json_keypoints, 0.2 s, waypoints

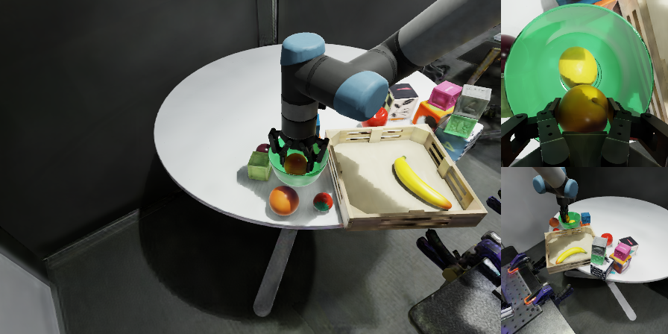R 563 265 73, 0 0 -100, -75 -67 0, 52. Camera 142 553 587, 65 -26 -71, -44 -89 -8
{"arm": {"points": [562.7, 264.7, 193.3, 589.5, 288.9, 73.2, 535.5, 240.7, 73.3]}}

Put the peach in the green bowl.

{"arm": {"points": [562.6, 264.7, 193.2, 594.8, 293.6, 73.3, 530.2, 236.1, 73.2]}}
